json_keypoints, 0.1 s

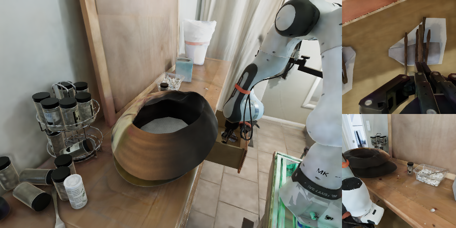R 331 -308 100, 4 1 -100, 20 98 2, 4. Camera 240 594 789, 37 -76 -53, -88 -48 6
{"arm": {"points": [325.4, -309.3, 219.6, 328.2, -320.2, 99.5, 333.1, -296.6, 99.9]}}

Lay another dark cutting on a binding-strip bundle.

{"arm": {"points": [331.6, -312.5, 187.9, 333.6, -323.6, 68.0, 337.7, -304.0, 67.9]}}
